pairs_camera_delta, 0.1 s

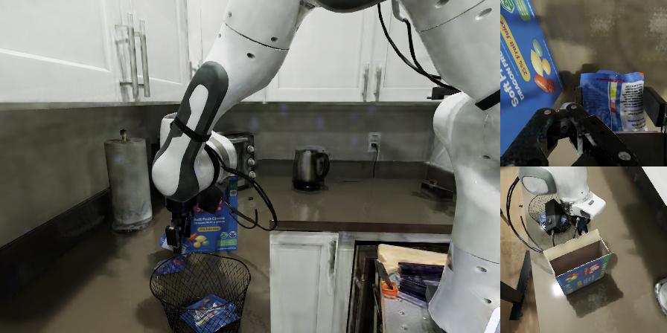R -178 200 747, -7 90 43, -15 42 -90, 61. Camera 447, 0 -97 -23

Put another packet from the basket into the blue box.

position x=+23 y=-74 z=-26 rotation rx=-6.8 ry=+6.2 rz=+13.4 grip=-40
